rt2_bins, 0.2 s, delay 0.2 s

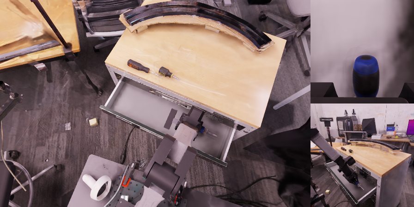R 449 -74 -169, 39 -2 -92, 92 1 39, 33. Camera 168 -5 770, 30 17 -94, 44 -90 -2

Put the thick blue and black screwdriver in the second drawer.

0 127 128 124 128 128 128 208
